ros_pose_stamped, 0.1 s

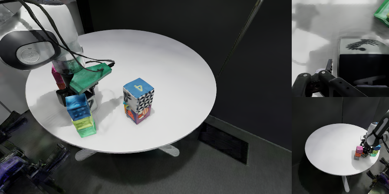R 461 -58 47, 0 0 -100, -100 8 0, 84. Camera 247 -426 493, 61 29 -74, 50 -87 7
pose: {position: {x: 0.4612, y: -0.0578, z: 0.0471}, orientation: {x: -0.680, y: 0.733, z: 0.000, w: 0.001}}
gripper: {position: 0.0842}

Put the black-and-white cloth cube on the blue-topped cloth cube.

pose: {position: {x: 0.4591, y: -0.0580, z: 0.0473}, orientation: {x: -0.680, y: 0.733, z: 0.001, w: 0.000}}
